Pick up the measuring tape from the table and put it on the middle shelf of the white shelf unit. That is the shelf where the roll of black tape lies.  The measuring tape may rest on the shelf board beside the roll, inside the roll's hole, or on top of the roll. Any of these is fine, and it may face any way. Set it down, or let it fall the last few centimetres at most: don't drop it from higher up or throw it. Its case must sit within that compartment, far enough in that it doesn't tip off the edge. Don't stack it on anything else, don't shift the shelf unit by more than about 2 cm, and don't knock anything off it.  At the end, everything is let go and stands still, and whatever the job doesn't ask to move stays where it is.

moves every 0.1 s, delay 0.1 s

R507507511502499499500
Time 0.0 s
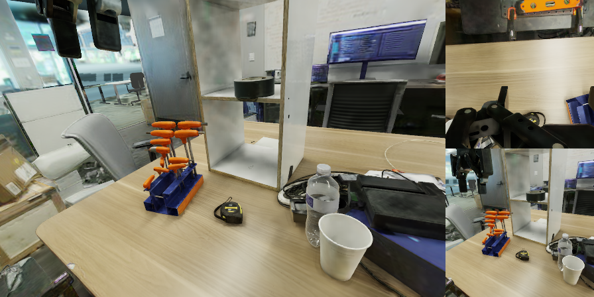C524 R459496308491599487418501557089e391426223

R515515522504498497500
R514514521504498498500
R517519525504497498500
R519522529505496497500
R522525534506495496500
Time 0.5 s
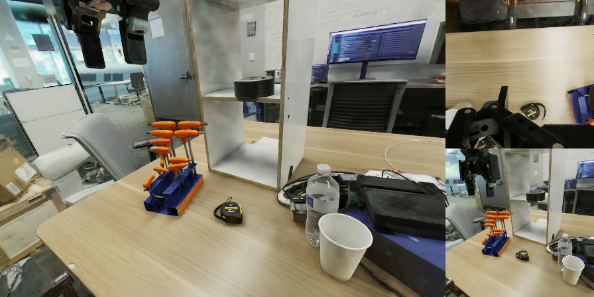C524 R463500314495599490418501557089e393425226

R517519525505496498500
R517521525505496498500
R519522528506496497500
R522526532507496497500
R516521524505497498500
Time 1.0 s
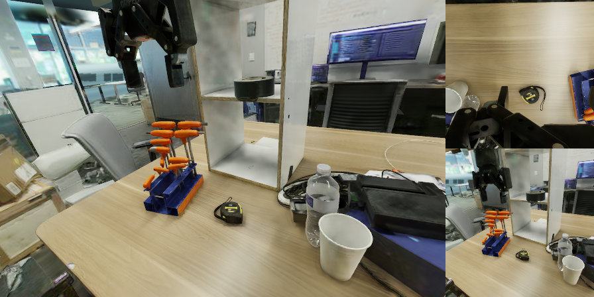C524 R470508324500600497415502553089e398422232

R516523525506496498500
R518525527507496498500
R520528531508495497500
R514523523506496499500
R514525524506496499500
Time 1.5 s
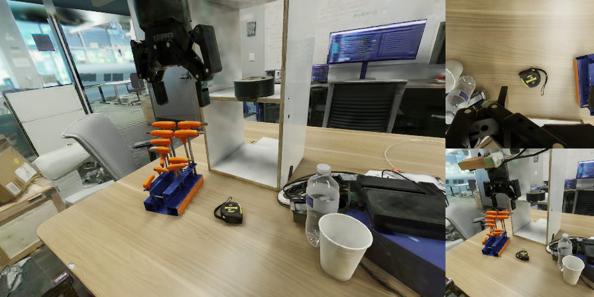C524 R477517334504600503413502550089e403421239

R514526525507496499500
R515527526507496498500
R513525522506497499500
R510523519505497499500
R508519516505497499500
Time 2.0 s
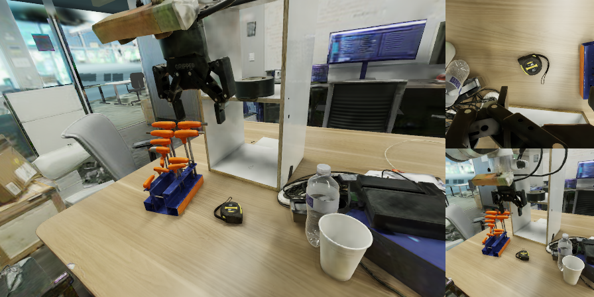C524 R483526342507599510412502547089e409420246

R507516513505498499500
R506513511505498500500
R505510509504498500500
R504509508504498500500
R503508507503498500500
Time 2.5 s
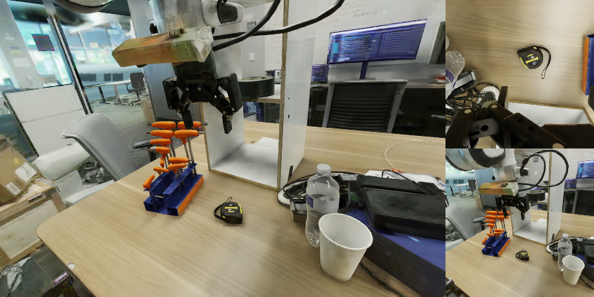C524 R485532346508599513411501546089e412420251

R503508507503498500500
R503508507503498500500
R502506505503499500500
R501504504
R500502502
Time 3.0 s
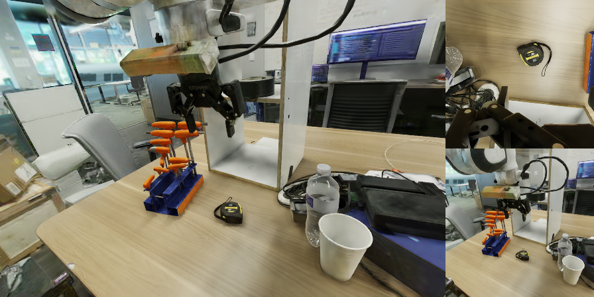C524 R486535347508598515411501545089e414420253

R500500502
hold
hold
hold
hold
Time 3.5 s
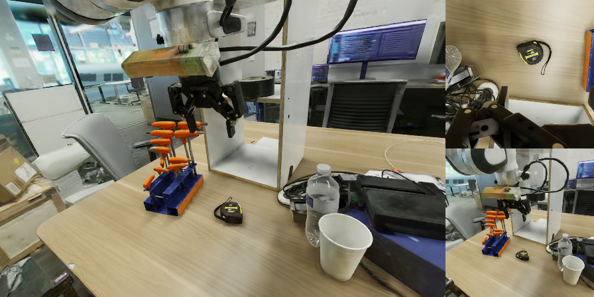C524 R487535348508598516411500545089e414420253

hold
hold
hold
hold
R502511504
R503523508501500499500
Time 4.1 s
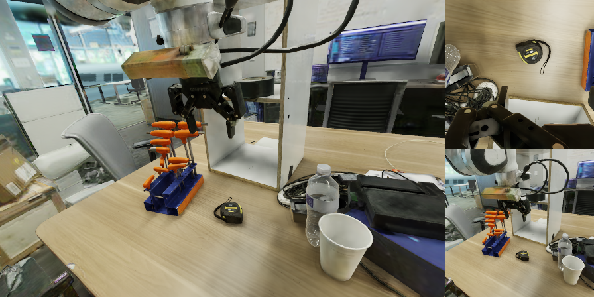C524 R486535348508598517410500544089e414420254

R506536512
R507546515501499499500
R508547515
R509549516501499499500
R510549517
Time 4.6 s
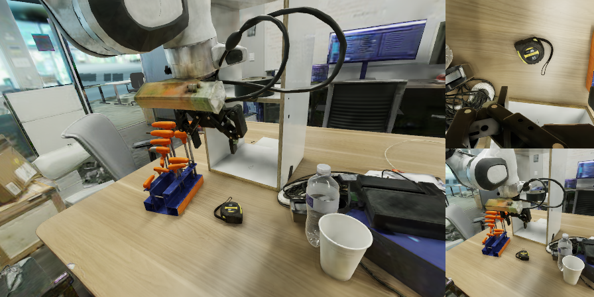C524 R488547352509598520410500544089e419422262

R510546517
R509547518501499499500
R510547520
R509546521502499500500
R508547520
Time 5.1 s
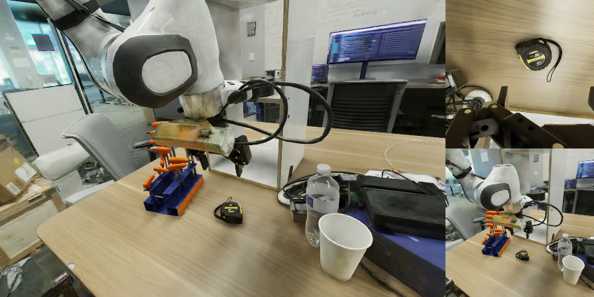C524 R490563355511597522410501543089e426426275

R508545519502499500500
R508541516
R508536514
R506525512
R505520512
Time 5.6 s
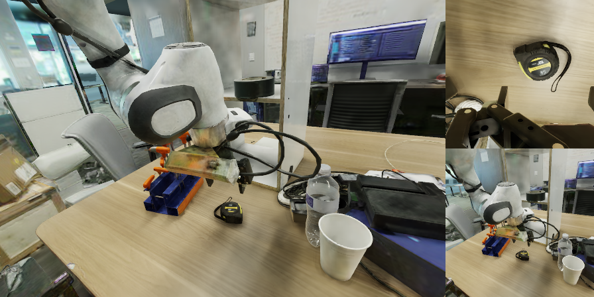C524 R492578358512597523410501543089e433433286

R504517511
R503515511
R502515510502500501500
R502515509
R501515509
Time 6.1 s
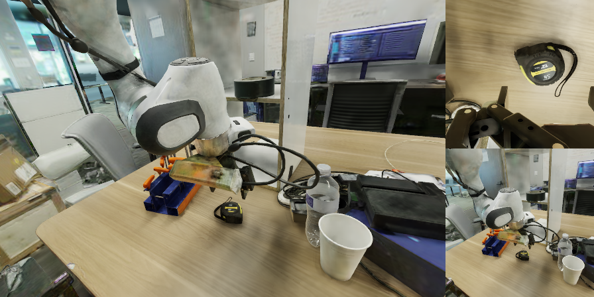C524 R493583360512596523410501543089e437436289

R501514508
R501513509
R501509509
R501507508
R501505508
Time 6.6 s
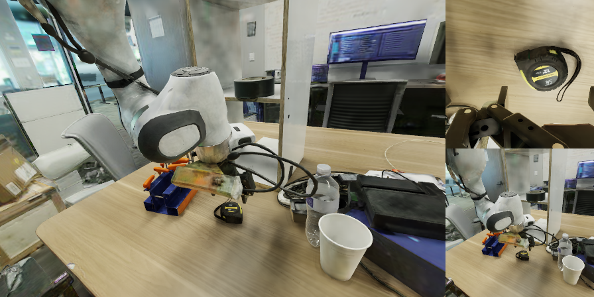C524 R493586360513596523410502543089e439438291

R500504508
R500503507
R500503507
R500503506
R500503504
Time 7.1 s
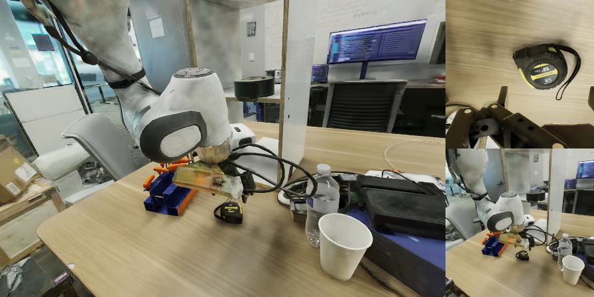C524 R493586361512596524410501543089e440439291

R500502502
hold
hold
hold
hold
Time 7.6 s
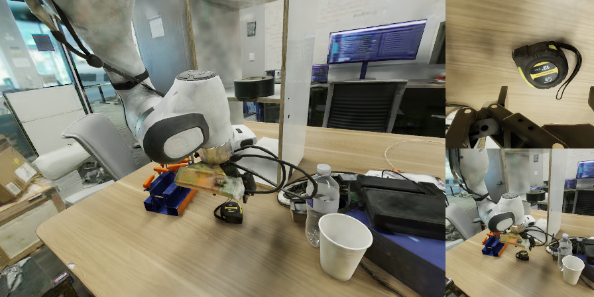C524 R493587362512596525410500543089e441440291

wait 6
R499505501501496500500
R500510503501492501500
R501520503502490501500
R504527503502490501500
R505530504502491501500
R506529505502493500500
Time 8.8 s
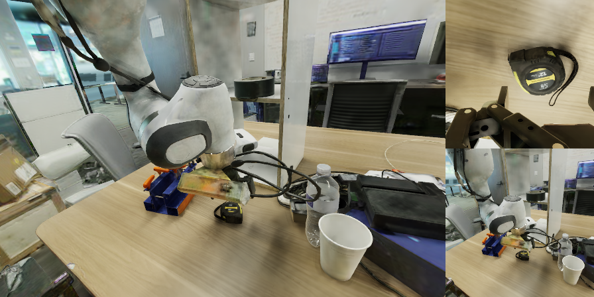C524 R492591362507596526406497534089e446442290

R506525506502494499500
R505521506502495499500
R504517506501496499500
R504513505501497498500
R504512505501498498500
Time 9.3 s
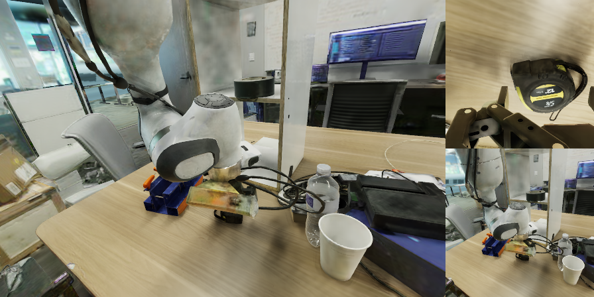C524 R493598362503596527404495528089e453447290

R503512504501498498500
R503513503502498498500
R503512502502498498500
R504510502
R504507502
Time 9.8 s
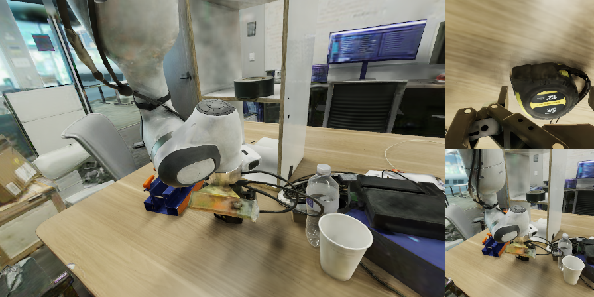C524 R492601362503596528403495526089e455449291

R504505503
R503504504
R503504503
R502504502
R501504501
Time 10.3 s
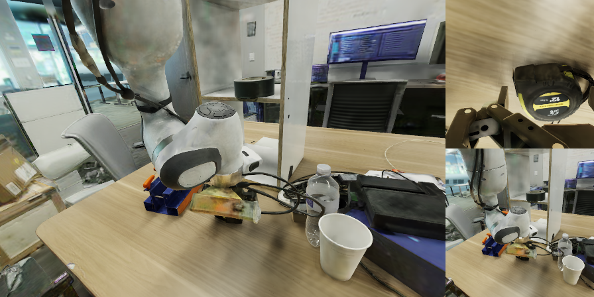C524 R493602363503596529403496524089e456451291

R501502501
hold
hold
hold
hold
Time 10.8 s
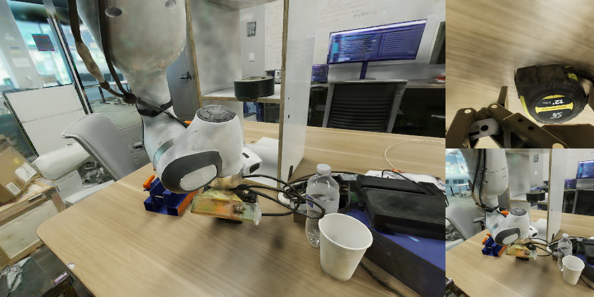C524 R494603363504596529403497525089e457452291

hold
hold
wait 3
R499499499499500500460
R499499499499500500460
R499499499499500500460
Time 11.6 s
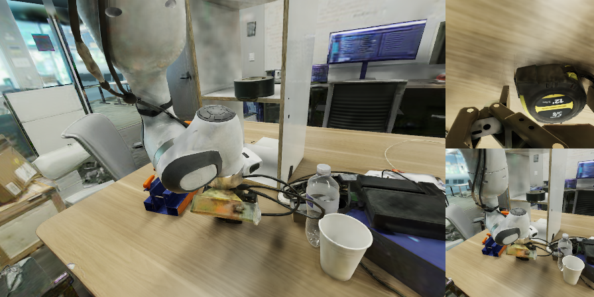C524 R494603363504596529403496525081e457452291

R499499499499500500460
R499499499499500500460
R499499499499500500460
R499499499499500500460
hold
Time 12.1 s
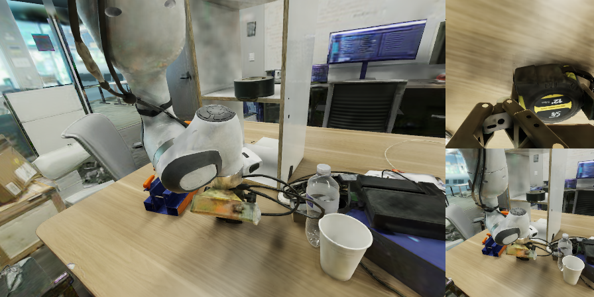C524 R494603363504596529403497525066e457452291

hold
hold
hold
R500486501501498500490
R499473504502497499490
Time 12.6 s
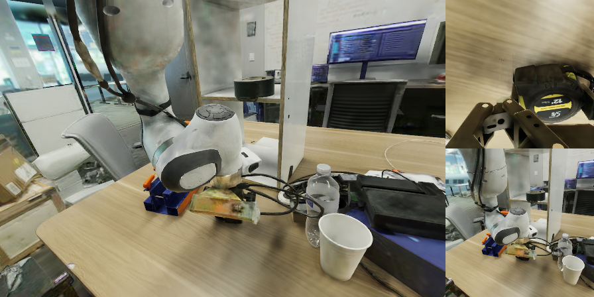C524 R493602363504596528403497525066e456451291

R498453508504495497490
R495437511506493497490
R491427512506491496490
R491423511506489496490
R491424511506489495490
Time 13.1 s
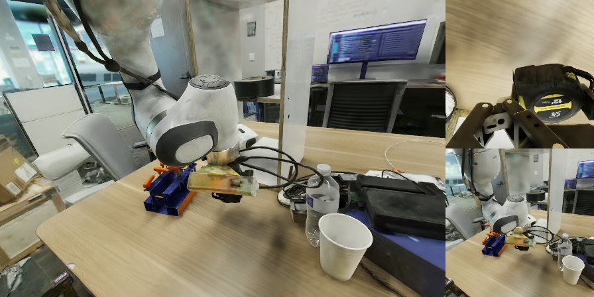C524 R492586369505594534402498520066e450442286

R490426512506489495490
R490429515506489495490
R490430518506489496490
R490431521507489496490
R490431524507489496490
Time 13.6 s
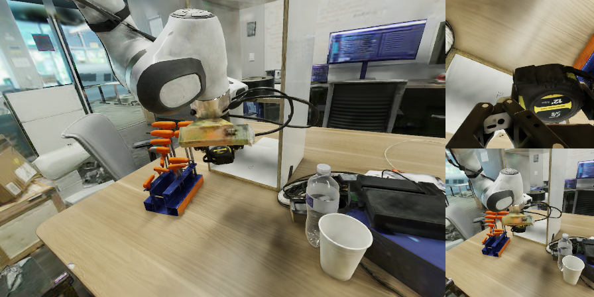C524 R488559377505591541400501508066e438430275

R492430528508489496490
R493430531508489496490
R493430532508489496490
R494430533509489497490
R494430534509489497490
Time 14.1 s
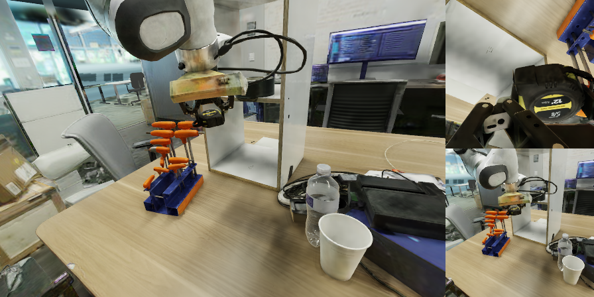C524 R483534387503588548400505496066e427425270

R494430535509489497490
R495434534509489498490
R496438532509490498490
R500457523507492499490
R503475516505495499490
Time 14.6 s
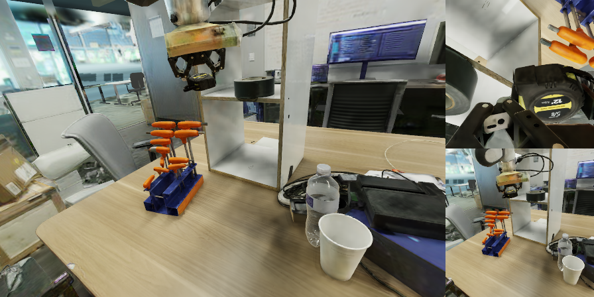C524 R479511398499584555402509484066e420423268

R505488510504497500490
R506495507504498500490
R506496507504498500490
R506495507504498500490
R506496507503499500490
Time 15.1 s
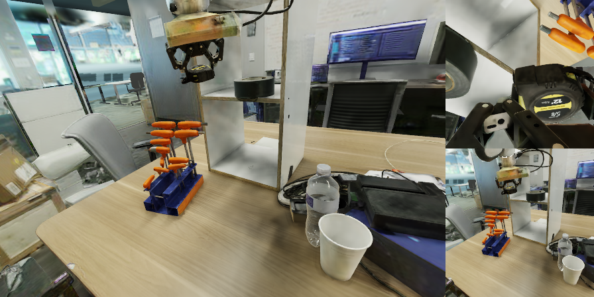C524 R478508400498583556402510482066e419423268

R506497506
R504498505
R502500504
R501500503
hold
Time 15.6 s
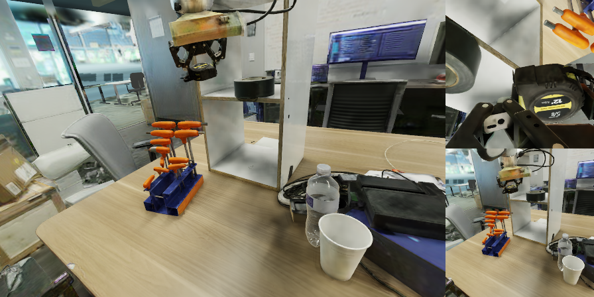C524 R480507401497581558402510481066e420423268

hold
hold
hold
hold
R504503512500498499490
R509506526501496498490
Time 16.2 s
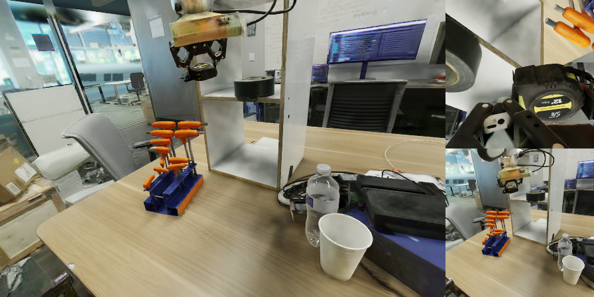C524 R480507402497581558402510481066e422423269

R514509539501495497490
R516513548501494498490
R516514547501495499490
R517516548501495500490
R519517548501496500490
